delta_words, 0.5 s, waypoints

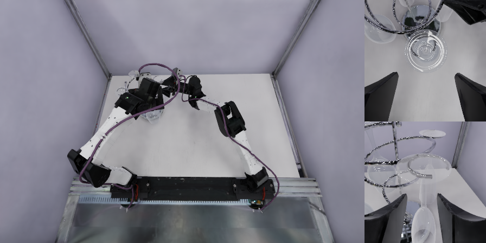R -142 774 659, -97 -19 17, 18 -5 98, 46. L -175 697 487, -13 68 72, 99 3 15, 86. Camera 962, -2 87 49, 100 3 0

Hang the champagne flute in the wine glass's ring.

R tipaway 0 close 1 L left 1 up 15 away 6 tipaway 4 ccw 10 open 1
